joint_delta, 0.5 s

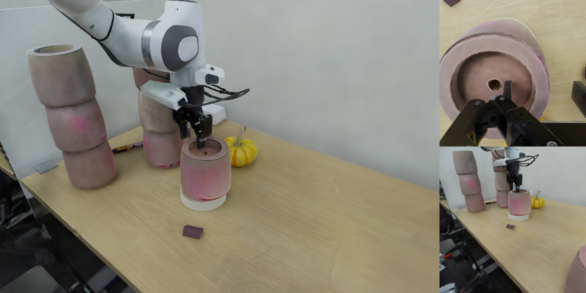R joints 1 11 8 -117 -2 128 20, 577 92 157, -1 0 -100, 18 98 0, 69. Camera 76 -368 556, 69 50 -52, 59 -81 0

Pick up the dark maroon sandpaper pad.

R497457497505513454517499
